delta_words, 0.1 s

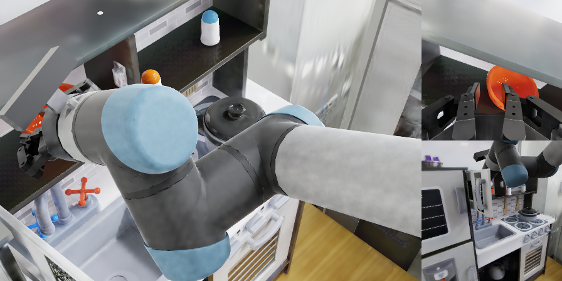R -219 489 467, -60 58 55, 49 -28 83, 32. Camera 782, 0 74 67, 100 0 0

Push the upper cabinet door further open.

R right 4 up 19 near 25 tipnear 3 cw 1 open 1
